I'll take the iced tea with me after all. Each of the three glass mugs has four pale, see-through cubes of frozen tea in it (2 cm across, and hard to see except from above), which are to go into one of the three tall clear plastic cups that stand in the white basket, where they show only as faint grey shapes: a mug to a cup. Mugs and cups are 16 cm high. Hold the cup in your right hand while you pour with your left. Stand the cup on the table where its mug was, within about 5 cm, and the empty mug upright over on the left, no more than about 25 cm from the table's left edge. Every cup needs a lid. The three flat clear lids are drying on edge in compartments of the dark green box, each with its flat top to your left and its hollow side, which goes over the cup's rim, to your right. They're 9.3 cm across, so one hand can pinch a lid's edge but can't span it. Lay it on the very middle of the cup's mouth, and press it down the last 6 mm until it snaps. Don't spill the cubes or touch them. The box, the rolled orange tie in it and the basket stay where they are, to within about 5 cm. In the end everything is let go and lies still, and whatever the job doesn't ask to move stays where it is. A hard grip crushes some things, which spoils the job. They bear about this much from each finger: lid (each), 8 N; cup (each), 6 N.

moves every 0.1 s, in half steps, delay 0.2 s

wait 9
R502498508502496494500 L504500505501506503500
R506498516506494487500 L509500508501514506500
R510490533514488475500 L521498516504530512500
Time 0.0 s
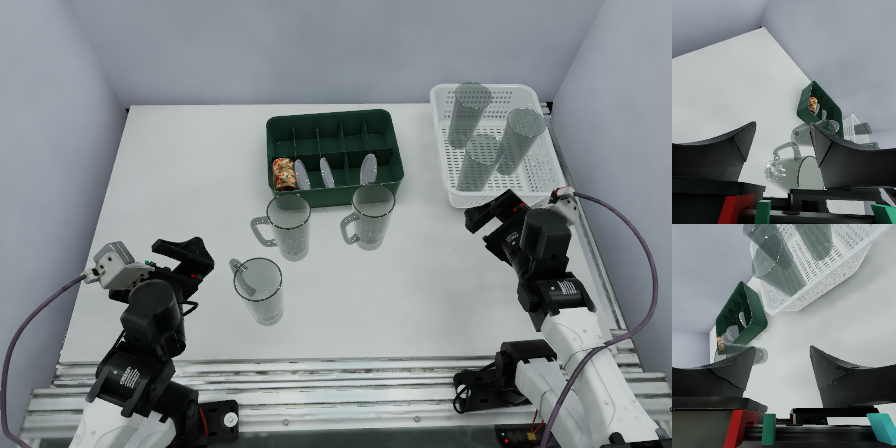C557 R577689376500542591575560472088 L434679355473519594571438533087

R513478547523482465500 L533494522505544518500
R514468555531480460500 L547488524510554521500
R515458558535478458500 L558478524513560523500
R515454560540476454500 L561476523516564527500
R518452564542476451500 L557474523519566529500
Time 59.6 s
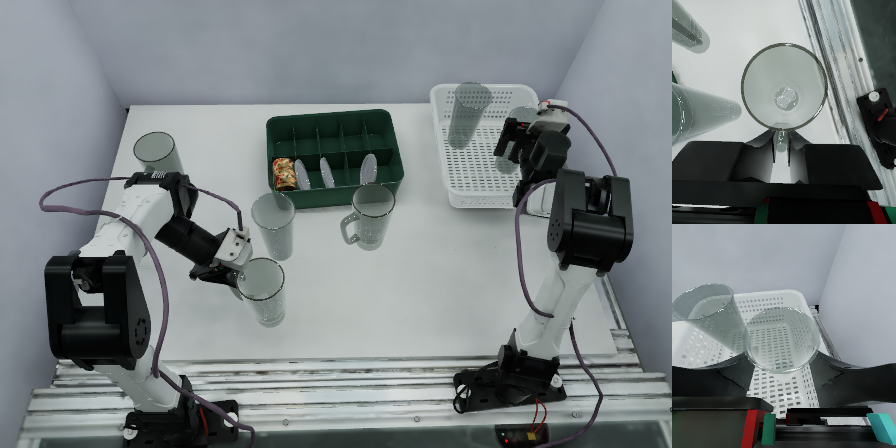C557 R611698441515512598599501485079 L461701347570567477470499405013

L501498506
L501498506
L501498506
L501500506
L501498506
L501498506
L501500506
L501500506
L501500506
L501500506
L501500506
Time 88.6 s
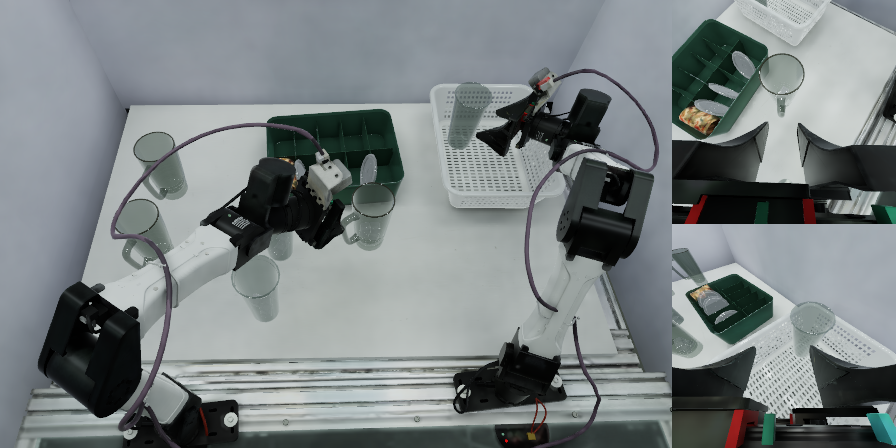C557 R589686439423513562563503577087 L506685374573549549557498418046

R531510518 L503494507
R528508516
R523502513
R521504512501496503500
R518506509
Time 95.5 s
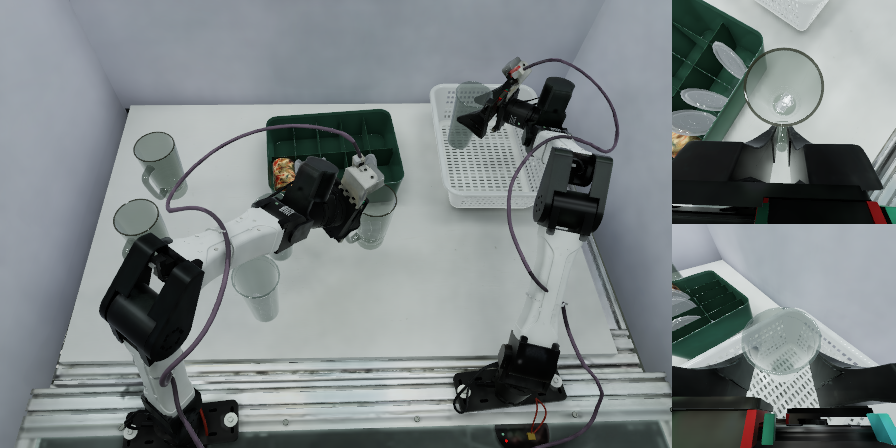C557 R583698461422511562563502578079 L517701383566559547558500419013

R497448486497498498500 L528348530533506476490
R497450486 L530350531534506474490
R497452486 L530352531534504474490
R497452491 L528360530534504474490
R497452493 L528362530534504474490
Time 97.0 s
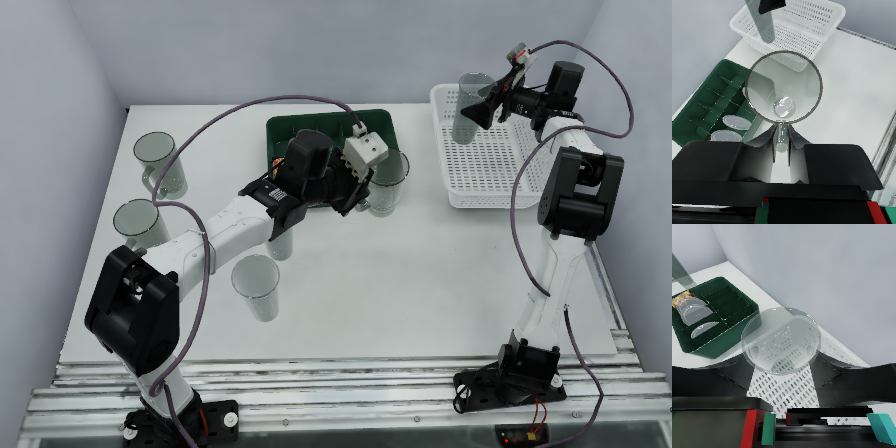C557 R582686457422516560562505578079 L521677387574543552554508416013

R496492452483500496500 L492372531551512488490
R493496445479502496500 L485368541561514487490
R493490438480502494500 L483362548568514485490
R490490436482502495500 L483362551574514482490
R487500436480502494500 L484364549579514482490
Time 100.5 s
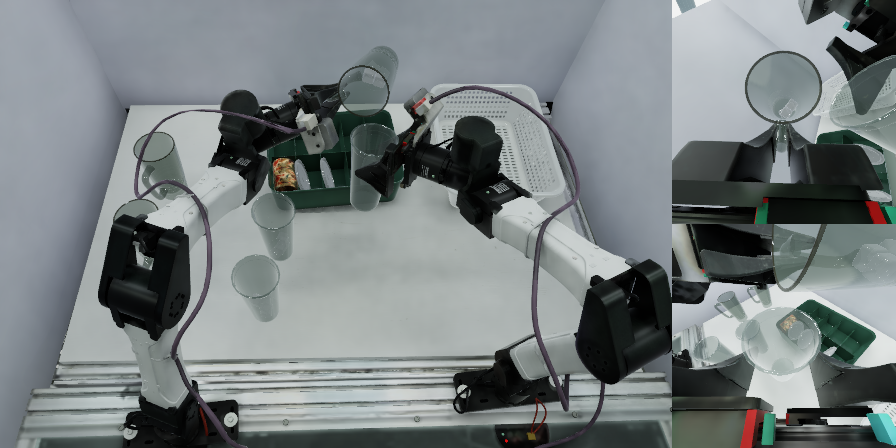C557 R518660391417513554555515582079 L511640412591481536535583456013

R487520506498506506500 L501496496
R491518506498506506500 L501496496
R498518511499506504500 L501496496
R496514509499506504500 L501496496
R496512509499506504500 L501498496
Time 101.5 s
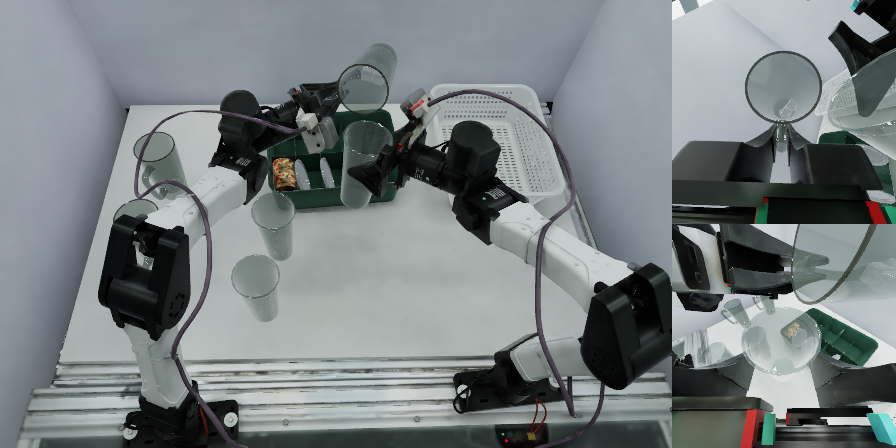C557 R515656389416507554554513583079 L511639413591480537536583457013

R499522516496506502500
R499522516496506502500
R498524513496504502500
R498528511494504501500
R497526508494502498500
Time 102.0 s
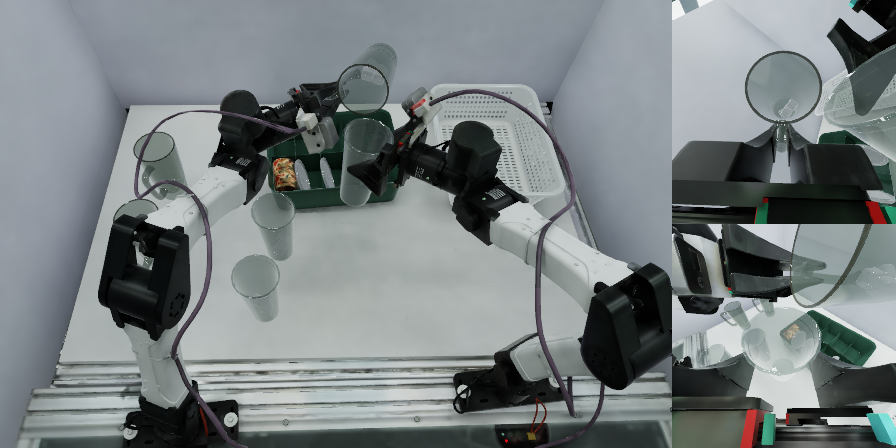C557 R515655390417505555555513582079 L511639413591480537536583457013

R499516504
hold
L499496497
L499496497
L499496497
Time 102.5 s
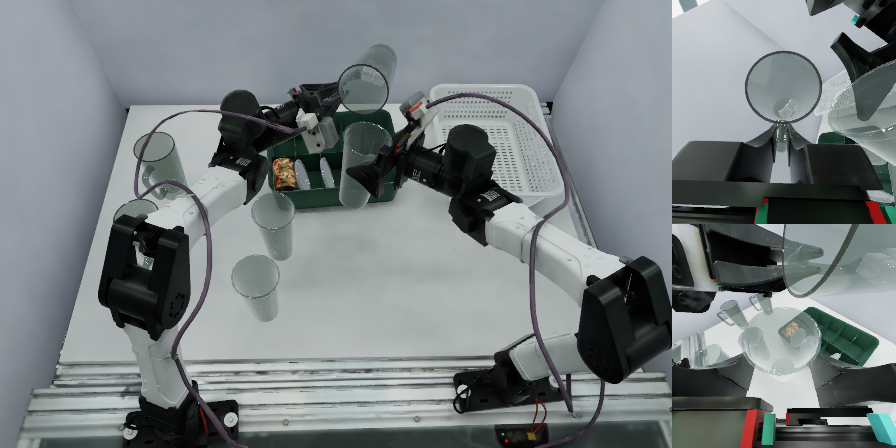C557 R514659391417507556556515581079 L511640413591480537536583457013

L499496497
L499496497
hold
hold
hold
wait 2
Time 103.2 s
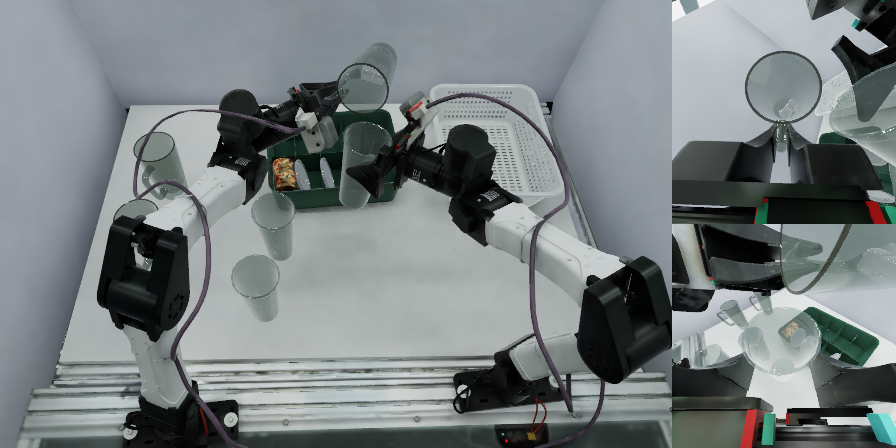C557 R514659391417507556556515581079 L511639412591480537536583457013

R498502499 L500502500503502502490
R497506501 L500502500508500503490
R497506501 L502498497518500509490
R497506501 L505496496527500513490
R497506501 L504494493535500516490
R497506501 L504494493537500517490
R498506499 L504494493538500515490
R500506500 L504494493538500515490
R500506500 L505494492538500515490
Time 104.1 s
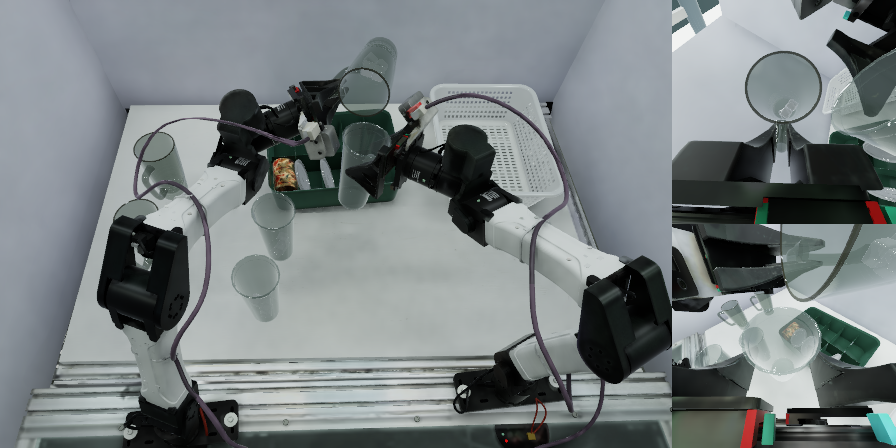C557 R514659391417507556556515581079 L511638412592481535531590470013

R500504500 L505494492536500514490
L505494492534500513490
L503494492533500512490
L503494492533502512490
L504496491531502511490
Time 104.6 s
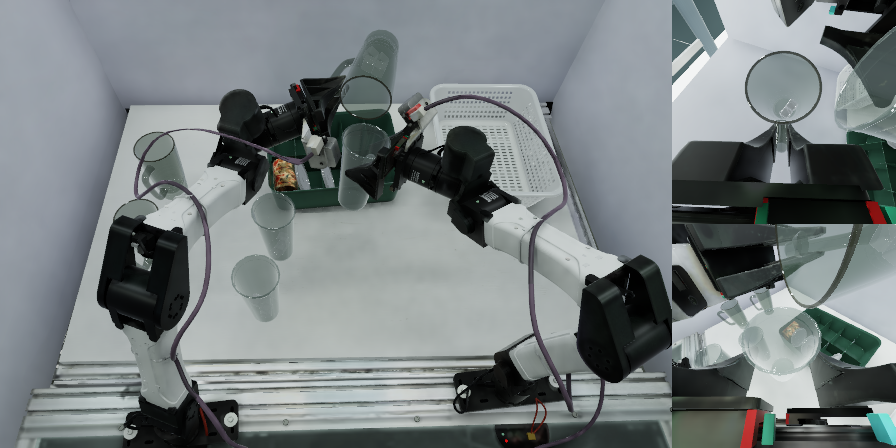C557 R514660391417507555556515582079 L511636411593481532524596487013

L507496490531502511490
L507494490531500511490
L505494492531500511490
L503494492531500511490
L504496491531500511490
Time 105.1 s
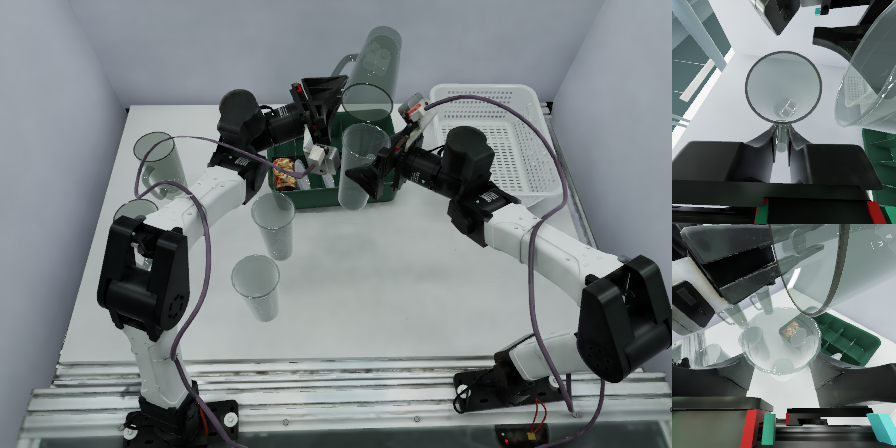C557 R514660391417507556556515581079 L512635410594482529518598501013

L504494491531500511490
L507496490529502510490
L504496491531500511490
L505494489531500511490
L505494489532500509490
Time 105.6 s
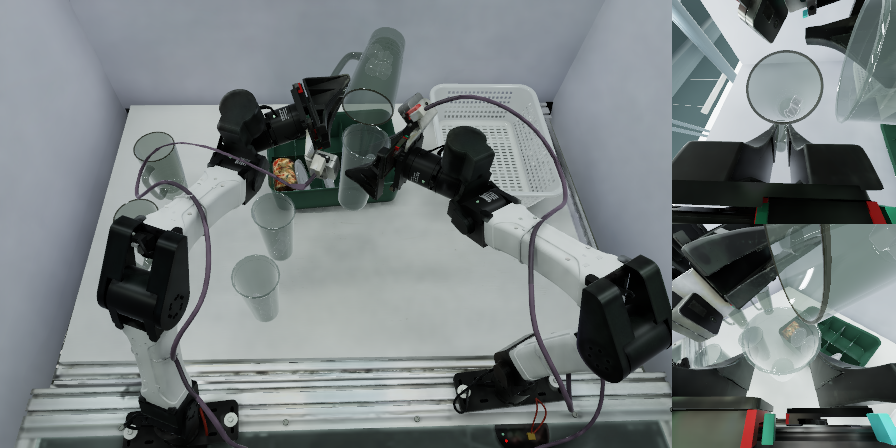C557 R514660391417507556556515581079 L512634409595483526513598516013

L505494489534502510490
L505494489534502510490
L506496487536502511490
L507494486537502510490
L506496487532500509490
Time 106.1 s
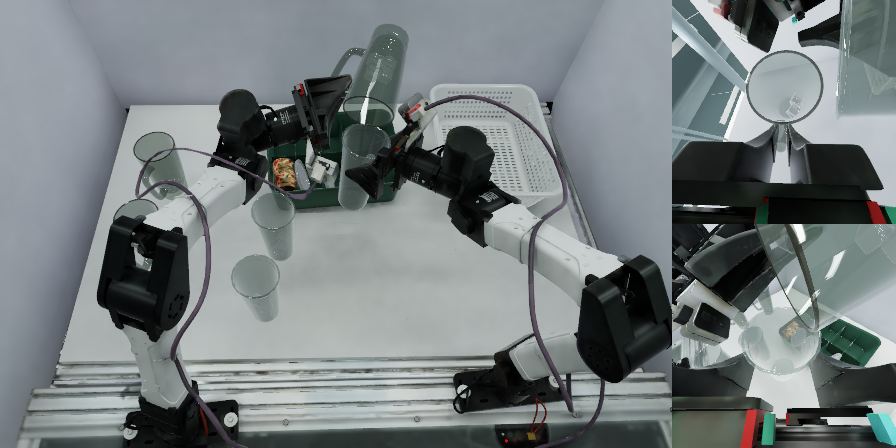C557 R514660391417507556556515581079 L512633407596484523508594532013

L505496489529500507490
L504498493523500505490
L503500495517500504490
L502502497509502504490
L502504497506502502490
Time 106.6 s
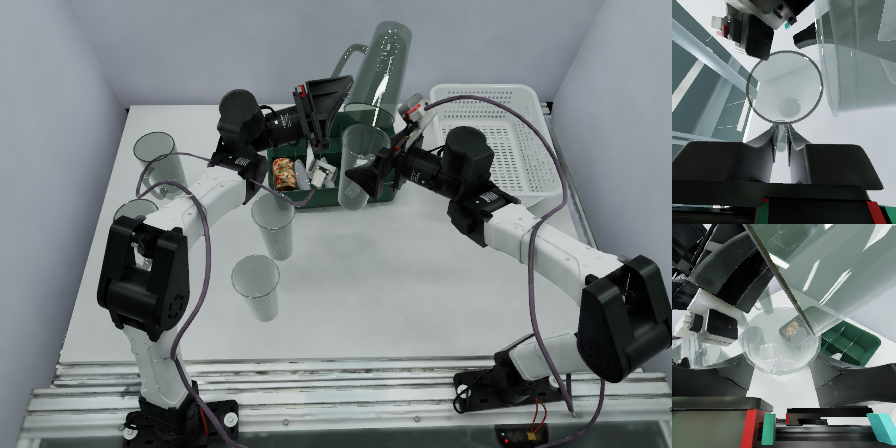C557 R514660391417507556556515581079 L513632406596484521505589546013

L503504499
L503504499
L502506501
L501506503
L502508504
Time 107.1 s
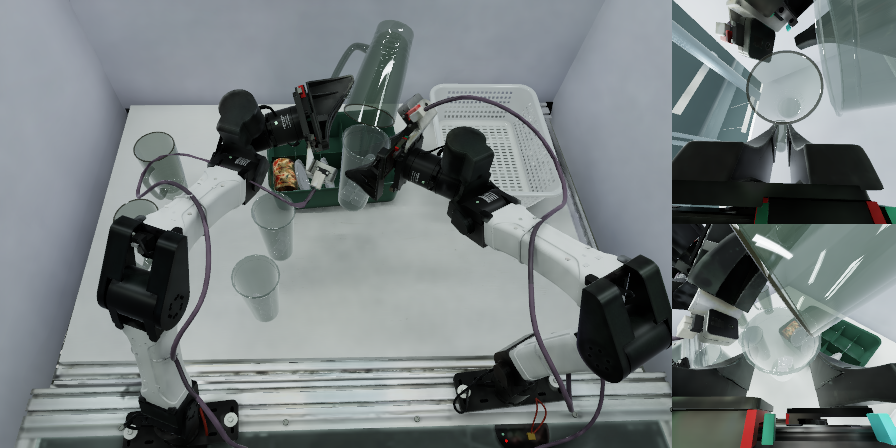C557 R514660391417508556556515581079 L513631405597484520505587549013

L502508504
L502508504
L501508506
L497494505491498496490
L495480504483498493490
L480470506469496485490
L466460509459492478490
R502498501502500501500 L442470508454482475490
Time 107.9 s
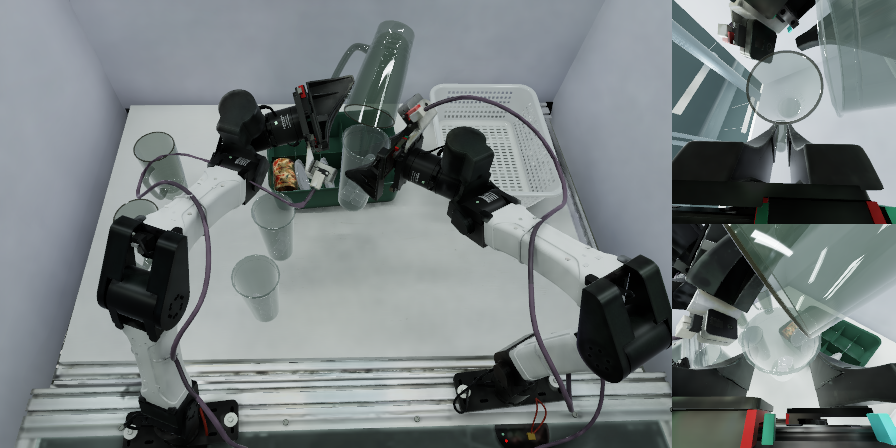C557 R514660391417508556556515581079 L513631405597483519506588548013

R503500502506502502500 L424480503453474474490
R507514500508502498500 L411506497452468475490
R511528495511504498500 L411530497450468477490
R517550489511504495500 L417548496451468480490
R522556485512506493500 L421560493451470480490
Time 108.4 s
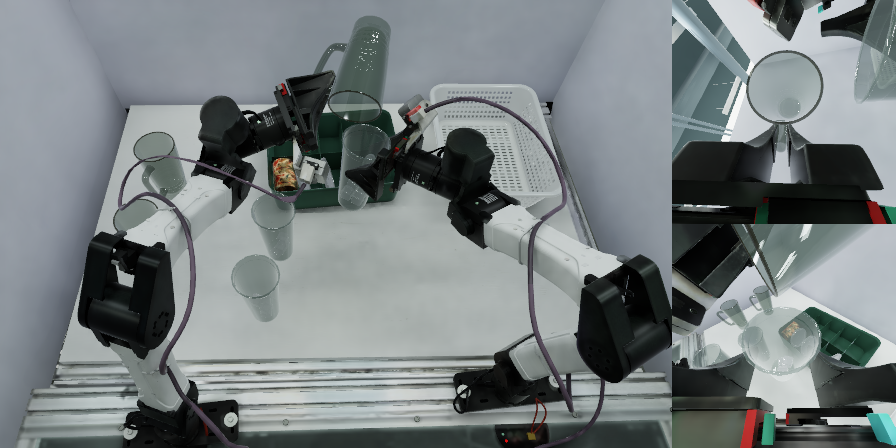C557 R514660391417506556556515581079 L506628404593479530512595529013

R525552483516506494500 L423562486451470480490
R525544483518506495500 L423560478454472479490
R527540484520506494500 L425556472455472480490
R526538486520506494500 L427556469455474480490
R523536487521506497500 L428560467455474480490
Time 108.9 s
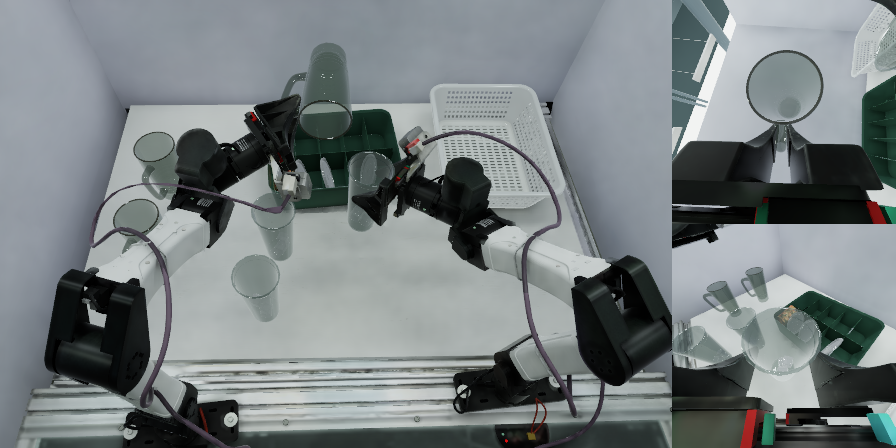C557 R517675387419511557558511580079 L492636400584481550518598507013

R522534488520504499500 L431566467454474479490
R517530492519504500500 L433572463453474481490
R515530495517504499500 L436576463453476481490
R510530499513504499500 L436578458453476481490
R509530501508504498500 L438580457454476479490
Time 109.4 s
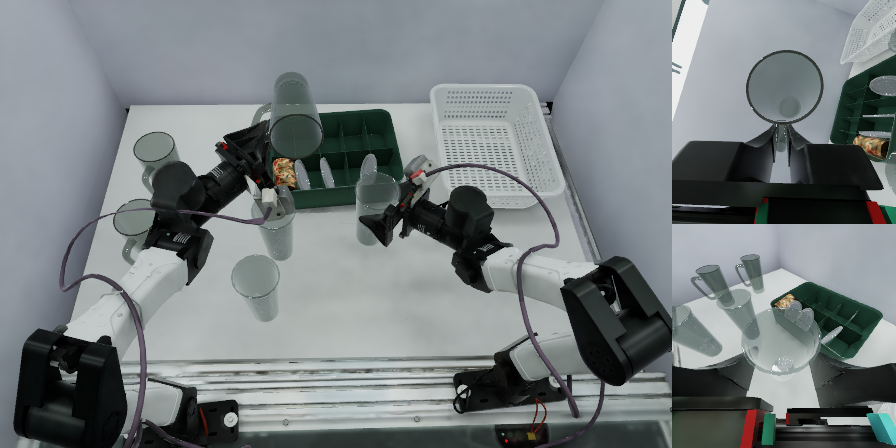C557 R521686383420509560560504580079 L477643391573485567529595489013

R506524502507502500500 L440582456454478479490
R506526502 L443584455452478478490
R504526501503502499500 L446586455452478478490
R504524501 L447588453452478478490
R504518501 L448590449452480475490
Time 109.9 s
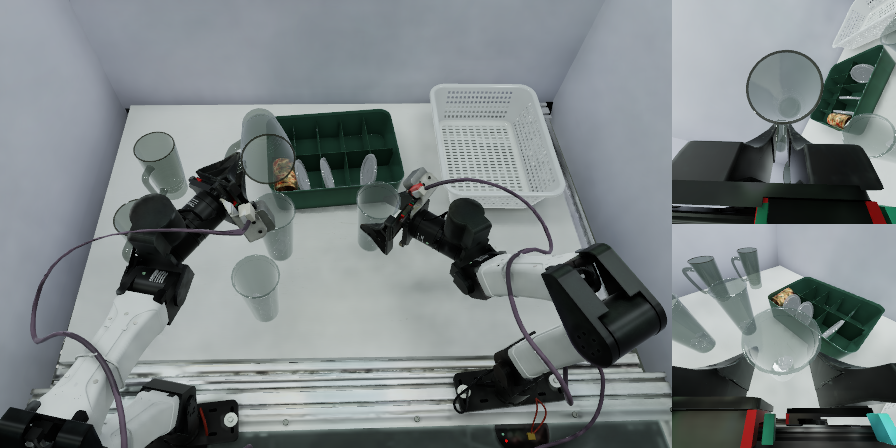C557 R522692383421509561561502579079 L466650381561493579541588477013

R506518499 L446594448450480474490
R506520499501500498500 L453590455453482476490
R506518499 L459592454453482476490
R506518499499500497500 L461594453452484475490
R507518497 L459598446451484473490
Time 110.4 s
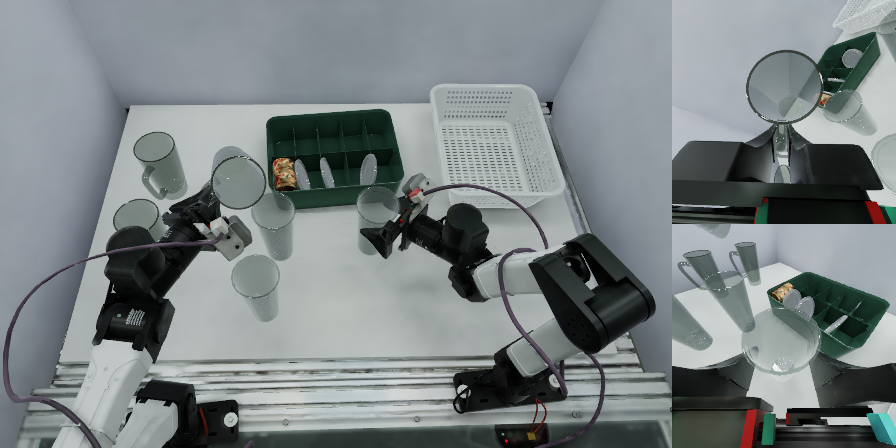C557 R522696383421509561561502579079 L454656370548501588555577469013

R508520498498502496500 L455600442449482469490
R508518498 L465594448452486471490
R508514498 L473596446452490468490
R507512497 L477600444448492466490
R507512497 L482594450453496466490
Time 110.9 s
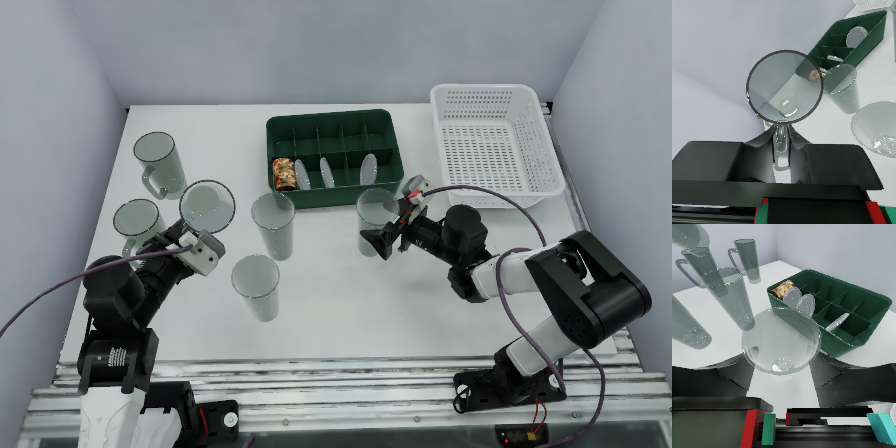C557 R522697383421510561561502579079 L442663359533511594569565468013

R506512499 L480592446452494464490
R506512499 L483588446453496462490
R506510499 L491578451458500463490
R504504501 L492570454461498460490
R504502501 L495556456468500462490
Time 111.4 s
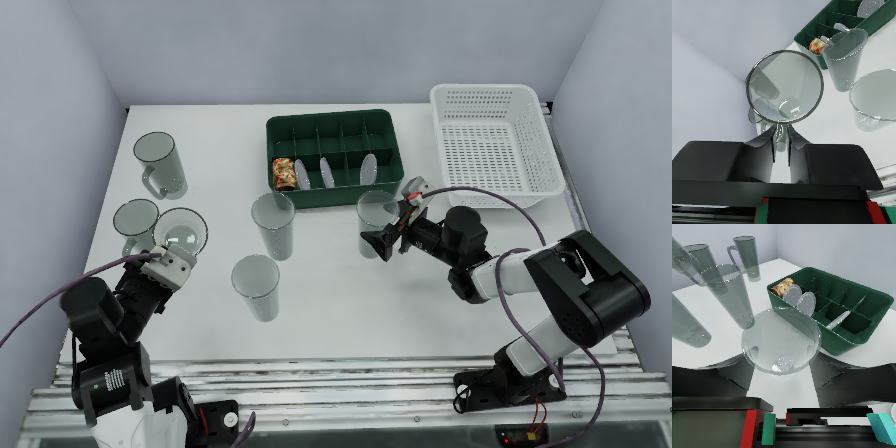C557 R522698382421511560561502579079 L431675349519526595582549470013

R503502502 L490548457471498460490
R503502502 L479550460471492457490
R503502502 L478554464471492452490
L483554467475494447490
L484552473480494444490
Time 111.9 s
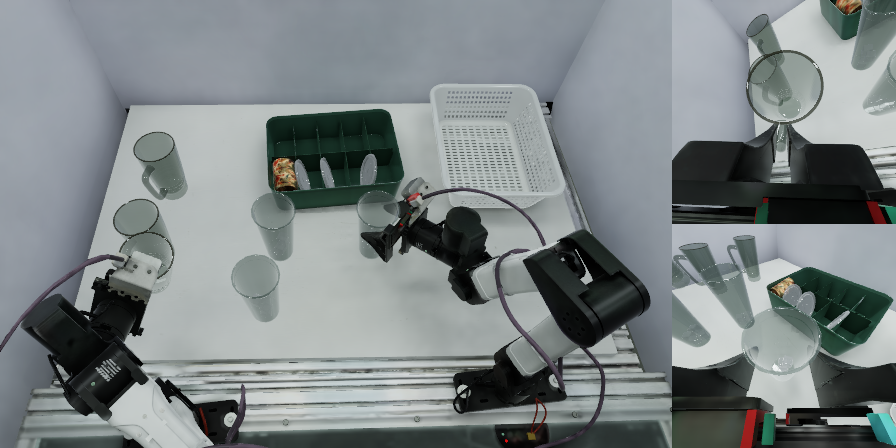C557 R523698382421511561561502579079 L419682341504538592591537481013

L490544479487494444490
L508530491497500450490
L520526499504502454490
L526524505507502457490
L533520508508504455490
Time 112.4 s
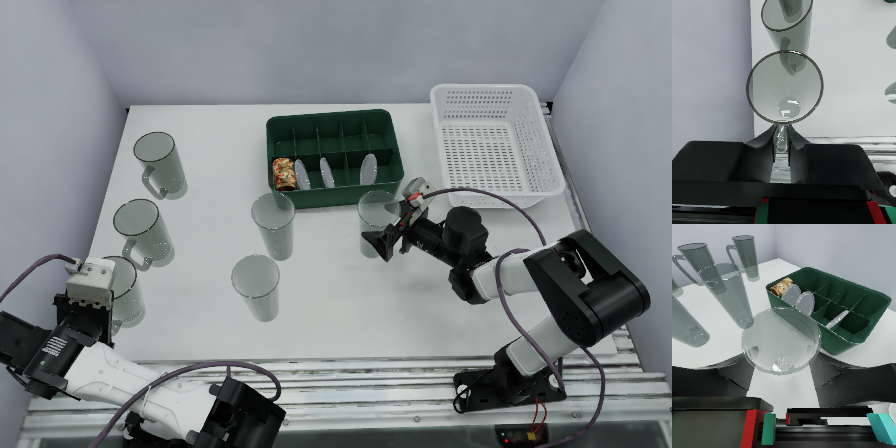C557 R523698382421511561561501579079 L404692333493555583597522493013

L538528511508506455490
L544532512510506456490
L549534513510506459490
L552540512511506457490
L556546510509506453490
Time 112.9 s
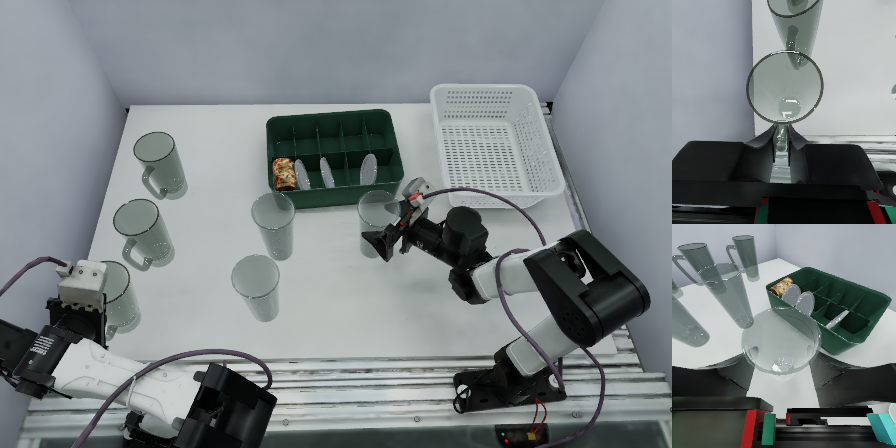C557 R523698382421511561561501579079 L400694332493557582598520495013

L558548510509506451490
L557546508510506452490
L557546508510504452490
L559542508509506453490
L560534511511506454490
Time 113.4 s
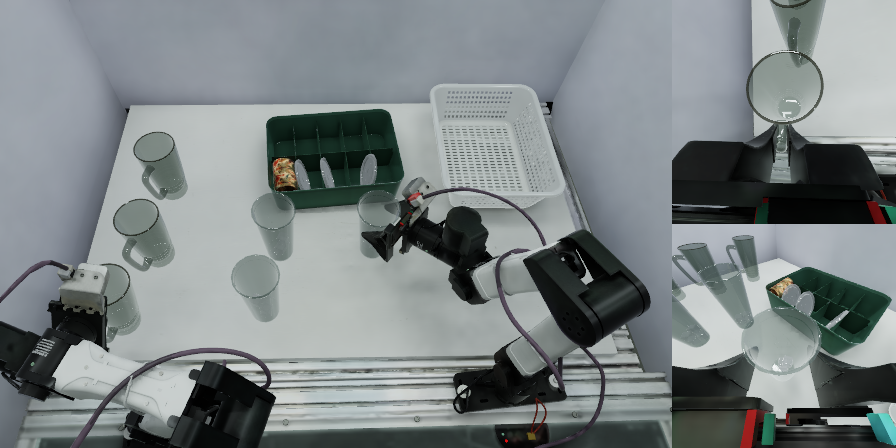C557 R523698382421511561561501579079 L399697332492557582598520495013

L562528512511506454490
L562528512511506454490
L563528510509506453490
L564528511510506452490
L563524510511508454490
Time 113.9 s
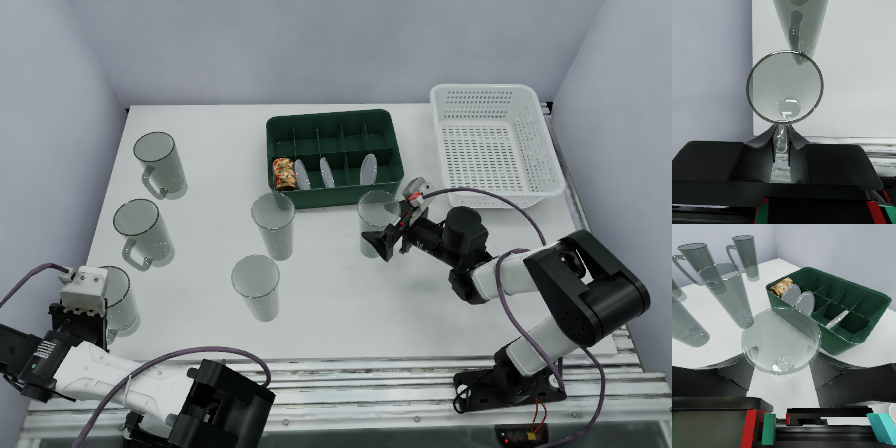C557 R523698382421511561561501579079 L399699332492557582598519496013

L559522508509506458490
L553516504504504464490
L544514498501502472490
L536512493497500479490
L527512491497500483490
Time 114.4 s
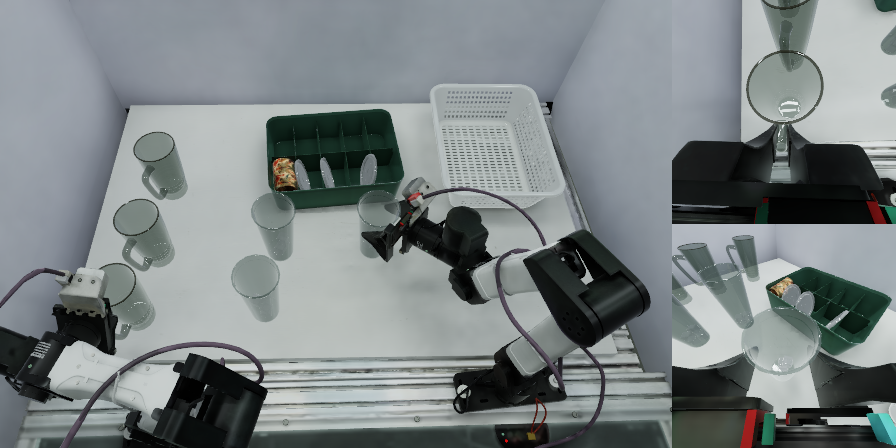C557 R523698382421511561561501579079 L403700334501552585599508494013

L524510492494500487490
L520510492495500489490
L515510491494500491490
L510510492494498491490
L509510494493498493490
